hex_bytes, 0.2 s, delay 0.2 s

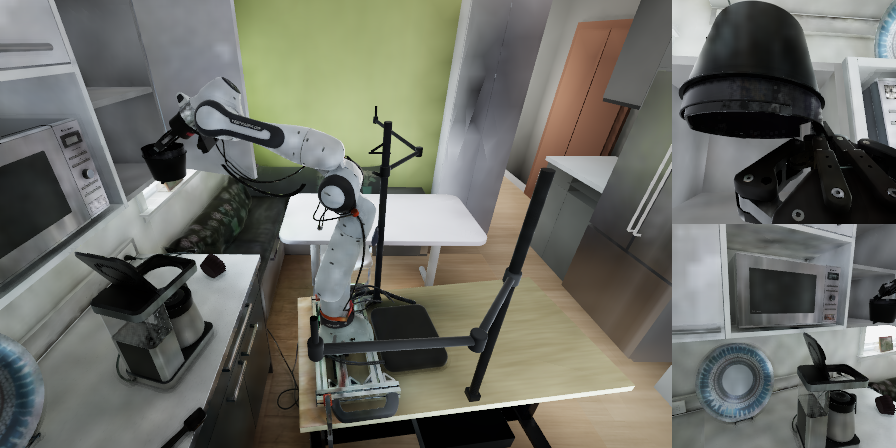R -593 319 1026, -81 58 -5, 6 0 -100, 4. Camera 976, 0 50 87, 100 0 0

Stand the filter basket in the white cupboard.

7297CD941800800800FEC
